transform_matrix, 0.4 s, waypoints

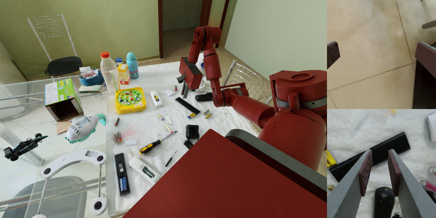R 468 -563 64, 6 9 -99, 85 -52 1, 19. L 196 435 -409, 25 0 -97, 0 -100 0, 94. Base. Head -46 45. Camera 95 -42 585, 51 -50 -70, -71 -71 -1
right matrix: 0.516 0.854 0.062 0.468 0.850 -0.520 0.089 -0.563 0.108 0.007 -0.994 0.064; gripper: 0.019
left matrix: 0.969 -0.003 0.245 0.196 -0.003 -1.000 0.000 0.435 0.245 -0.001 -0.969 -0.409; gripper: 0.094
base: 0.000 0.000 0.000
head: -0.801 0.779

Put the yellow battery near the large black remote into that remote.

right matrix: 0.110 0.994 0.017 0.387 0.983 -0.111 0.147 -0.629 0.148 0.001 -0.989 0.064; gripper: 0.018
left matrix: 0.969 -0.004 0.246 0.196 -0.004 -1.000 0.000 0.435 0.246 -0.001 -0.969 -0.409
head: -0.799 0.779
